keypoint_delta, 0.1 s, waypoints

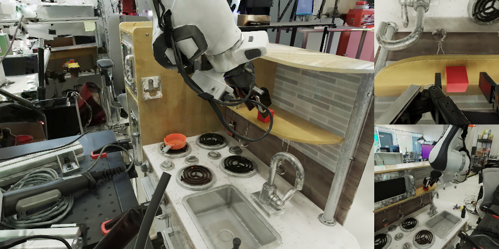R 185 254 636, 51 82 26, -43 -2 90, 53. Camera 534, 0 42 91, 100 0 0

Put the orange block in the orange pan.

R516511507500499504501501495
